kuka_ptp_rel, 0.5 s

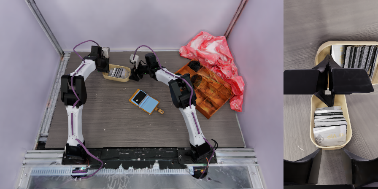R joints 25 142 107 2 -44 -24, 513 51 42, 24 89 -39, 96 -27 -1, 50. L joints -7 138 112 -29 9 0, 563 211 22, 54 -23 -81, -20 -97 14, 0. Camera -158 -29 966, 49 1 -87, -1 -100 -2

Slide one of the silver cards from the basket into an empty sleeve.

R: GRIP(50.0)
L: PTP_REL {A1 -0.14, A2 -0.31, A3 -0.66, A4 0.52, A5 -0.41, A6 -0.15}
L: GRIP(0.4)
